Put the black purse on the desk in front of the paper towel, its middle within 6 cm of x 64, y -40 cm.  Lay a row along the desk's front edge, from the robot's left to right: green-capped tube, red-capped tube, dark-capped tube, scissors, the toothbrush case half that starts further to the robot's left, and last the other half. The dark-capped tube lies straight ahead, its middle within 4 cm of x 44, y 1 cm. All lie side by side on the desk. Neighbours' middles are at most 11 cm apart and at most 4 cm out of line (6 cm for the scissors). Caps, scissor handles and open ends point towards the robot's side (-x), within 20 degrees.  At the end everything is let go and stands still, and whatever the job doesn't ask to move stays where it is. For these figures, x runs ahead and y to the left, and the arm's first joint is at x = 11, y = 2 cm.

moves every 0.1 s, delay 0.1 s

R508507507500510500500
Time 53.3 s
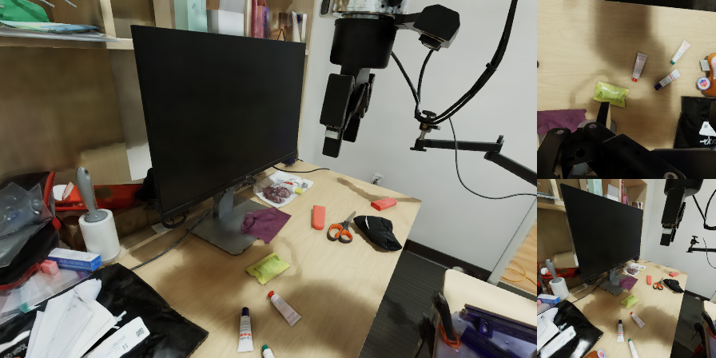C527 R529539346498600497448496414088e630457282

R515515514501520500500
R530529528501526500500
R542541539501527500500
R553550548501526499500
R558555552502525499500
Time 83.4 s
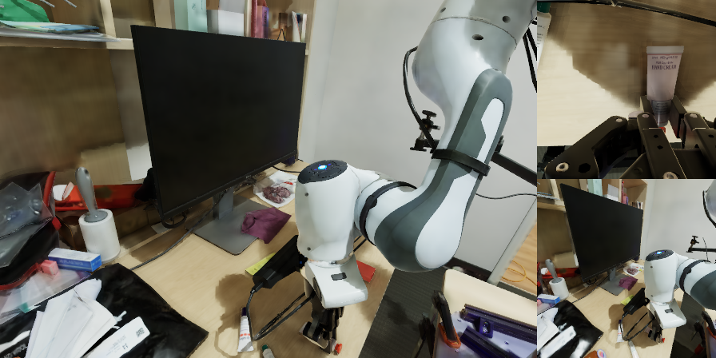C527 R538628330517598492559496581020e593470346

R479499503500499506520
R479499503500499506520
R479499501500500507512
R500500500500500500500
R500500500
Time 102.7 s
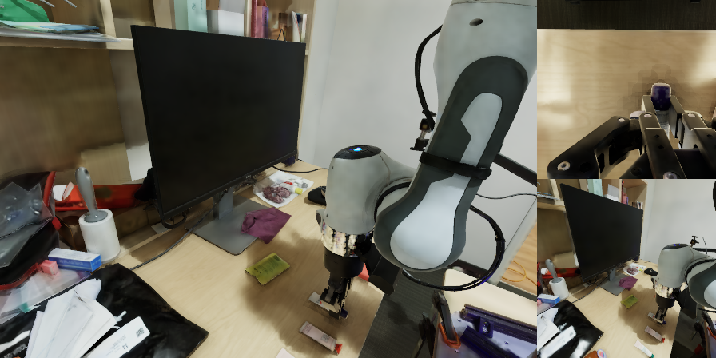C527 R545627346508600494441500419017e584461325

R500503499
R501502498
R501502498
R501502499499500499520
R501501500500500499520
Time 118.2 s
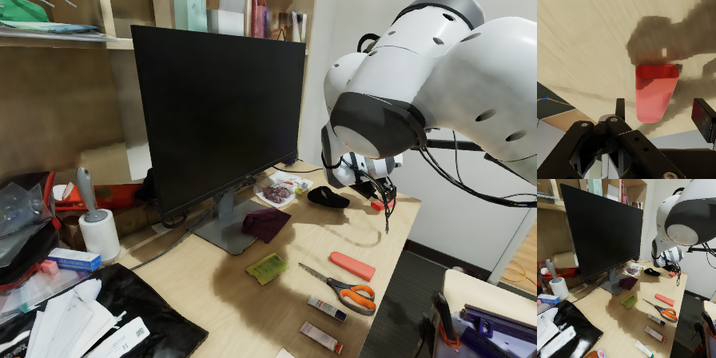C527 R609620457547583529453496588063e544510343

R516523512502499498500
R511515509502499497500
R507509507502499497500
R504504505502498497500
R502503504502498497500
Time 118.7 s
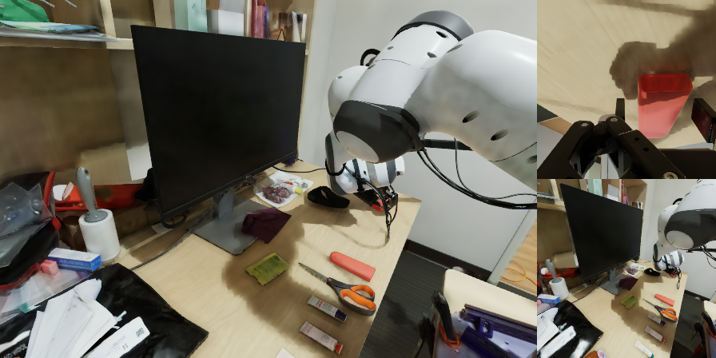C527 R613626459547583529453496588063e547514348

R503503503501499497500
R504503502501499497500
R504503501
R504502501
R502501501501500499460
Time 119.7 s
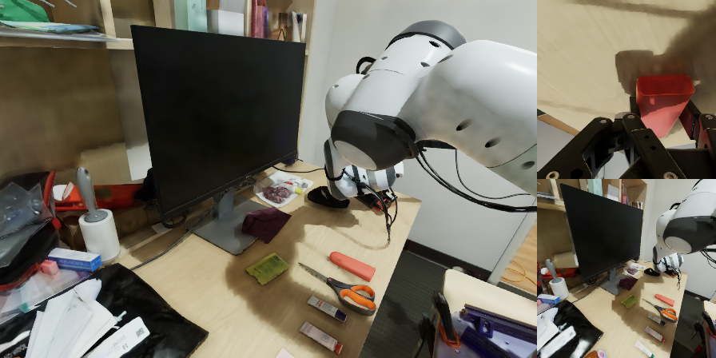C527 R614627460548582531451495587040e547517349

R499499498500500500460
R500499498500501500460
R501499498
R501499498
R501499498
R501499498
R501499498
R501499498
R501499498
R497486493499499500490
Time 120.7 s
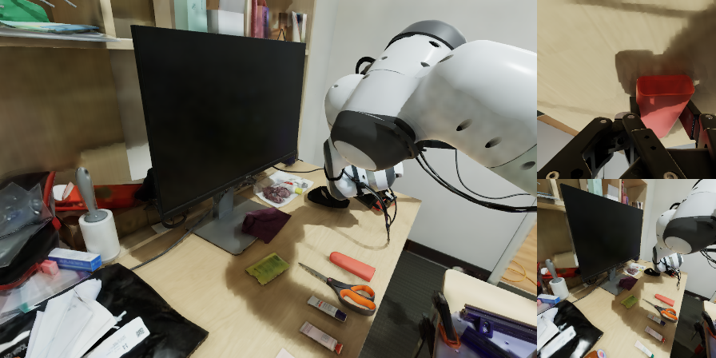C527 R613627460548582531451495587040e546516348

R494473489
R484466477498484501490
R475465465497471503490
R468469451496459505490
R463472441494453507490
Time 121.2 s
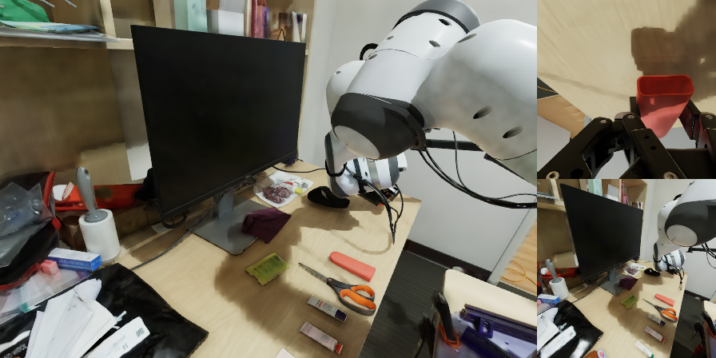C527 R611620457546580539439497579040e548508345

R459471439493450508490
R455460447495448509490
R453448457498449510490
R459445459500451509490
R468456454499453505490
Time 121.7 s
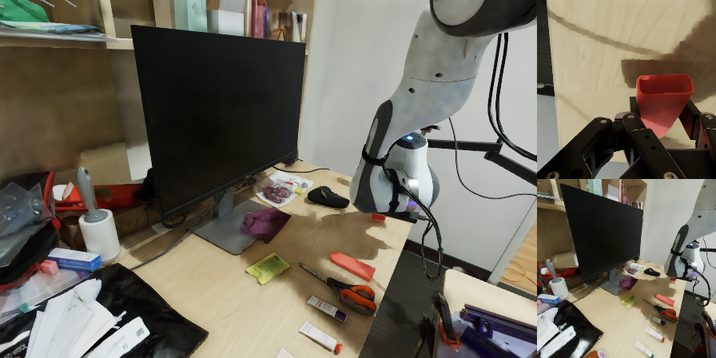C527 R598619435515587548405498532040e578479349

R472470449499455502490
R473481448499456500490
R474488450499457500490
R476492454499459500490
R479494459499461499490
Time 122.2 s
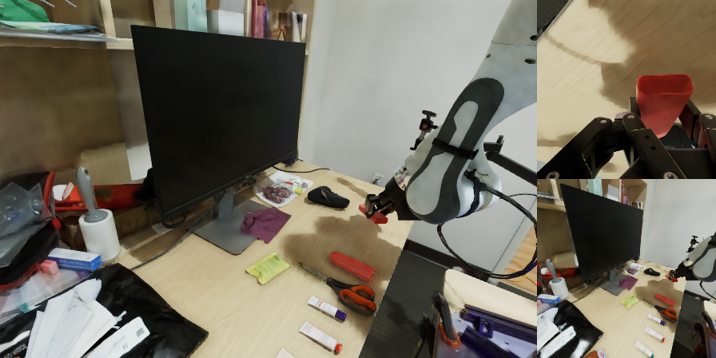C527 R586613417484589543403494476040e603466343

R482497465500463499490
R484500469500465498490
R487505474500468498490
R489510480500470497490
R490516487500474498490
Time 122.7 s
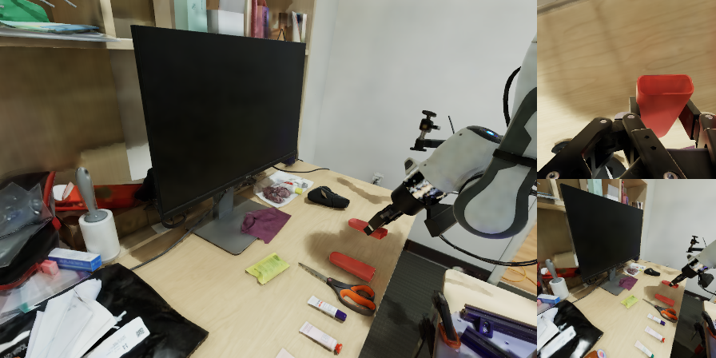C527 R579614400467590529424493435040e614466342

R491522492500477498490e524519521
R493523498500485499490e516520523
R494523502501490500490
R497522505502495501490
R497521507502497501490
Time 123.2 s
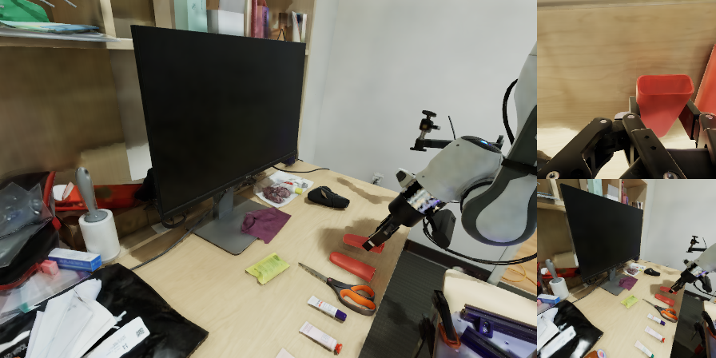C527 R576621394465591520439494421040e619470347

R497518507502498501490
R498515507502498501490
R499510508502498501490
R501507508
R501506508
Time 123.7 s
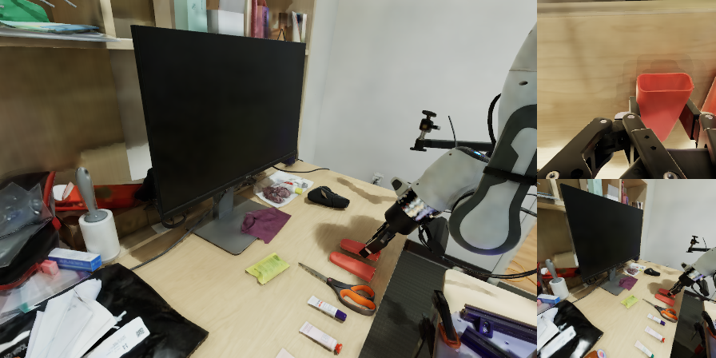C527 R575626394464591519441493420040e617474352

R501505508
R501505508e509506505
R501505508e510506505
R500504507502500501520
R500503505501500501520
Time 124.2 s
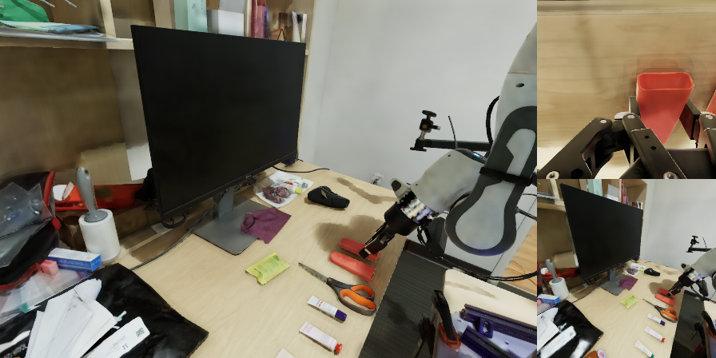C527 R575627395464591520441494419040e617475353

R500501504501500501520
R499498503501500501514
R500496502501500501505
R500496501
R499496500
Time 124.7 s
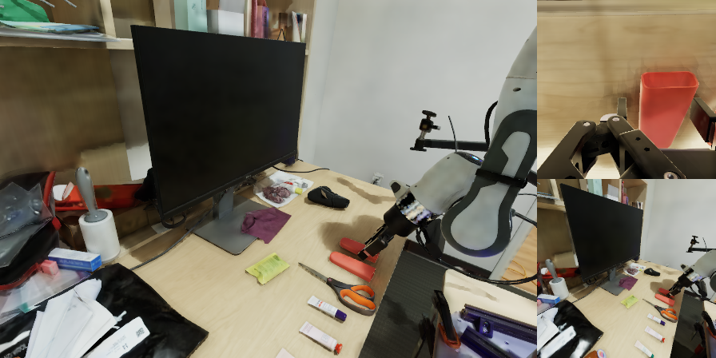C527 R575628396463591520441494419060e619477354

R499497499
R499497498
R500498498
R501498498
R501498498
R501498498
R501498498
R501498498
R501498498
R501498498
hold
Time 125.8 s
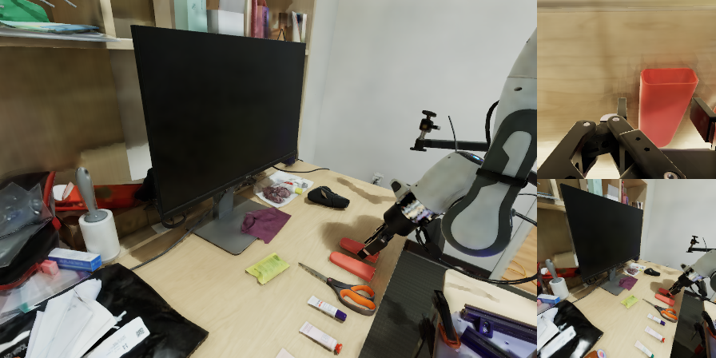C527 R575628396462590521442494419060e619476354

hold
hold
hold
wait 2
R502490500
R503479499
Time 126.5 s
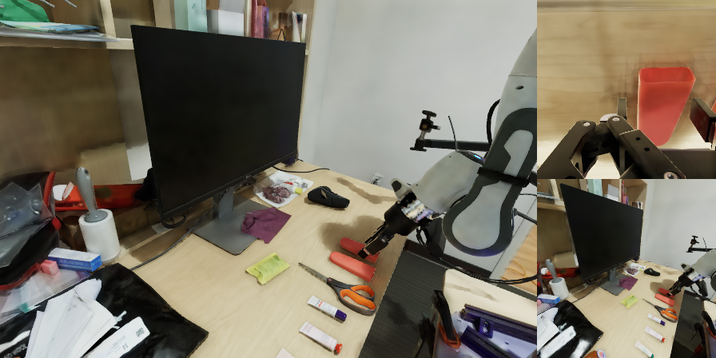C527 R575627396462590521442495419060e620475352

R503469500
R504462502
R504466503500502497500
R505473507500503497500
R504484509500503497500e519493481
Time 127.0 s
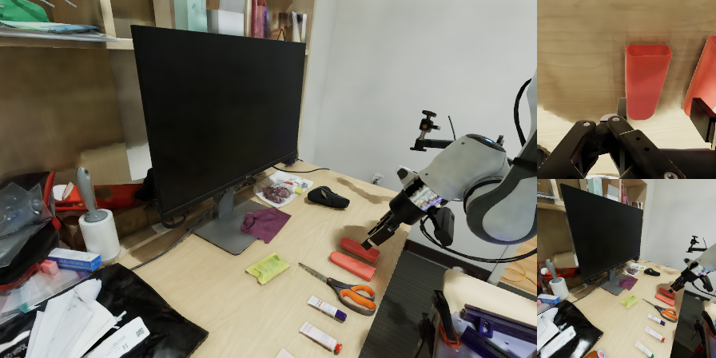C527 R575617394461590520443493418060e626470344

R500491511500503499500e514498491
R498496512
R497498512
R495499512
R494499512
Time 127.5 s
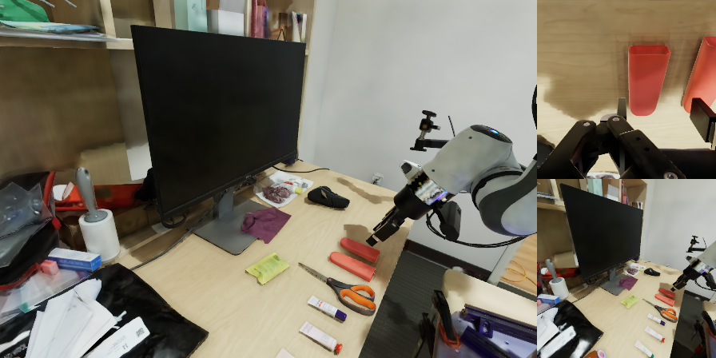C527 R577614393464591520442495419060e630468339

R495500510
R496501507
R498502503
R499502500
hold
